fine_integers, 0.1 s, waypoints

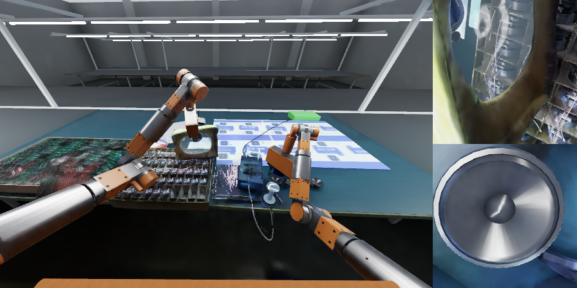R 563 -317 53, 0 1 -100, -85 -53 0, 73. L 639 110 293, 48 5 -88, -86 -16 -48, 88. Base. Camera 54 0 612, 83 0 -56, 0 -100 0
56262,-31661,5347,-27478,15161,108,7304,63941,11009,29267,-21003,17593,-4911,8796,0,0,0

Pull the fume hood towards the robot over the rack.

56289,-32303,7044,-27467,15030,-70,7323,65614,10638,29406,-20810,17340,-4718,8800,-2,2,10
